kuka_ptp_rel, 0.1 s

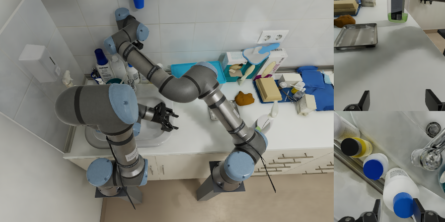R joints -44 -147 -23 -99 90 184, 688 206 199, 1 1 -100, -66 75 0, 48. L joints -90 -104 -148 -28 30 100, 303 -61 62, -8 -87 -49, -100 9 0, 78. Camera -195 12 1015, 52 -1 -85, -4 -100 -1

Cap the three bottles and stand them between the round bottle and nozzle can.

R: PTP_REL {A1 0.03, A2 -0.27, A3 0.49, A4 -0.23, A5 -0.03, A6 0.05}
R: GRIP(48.0)
L: GRIP(78.0)
